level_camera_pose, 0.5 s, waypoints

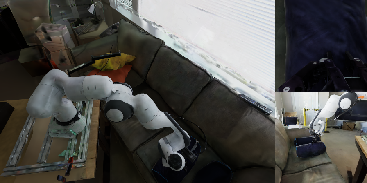R 291 1043 208, 32 93 18, 63 -6 -77, 26. Camera 1353, 0 78 63, 100 0 0
R573761302532593518563494423026

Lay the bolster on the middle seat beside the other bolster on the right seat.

R573761302532593518563494423081
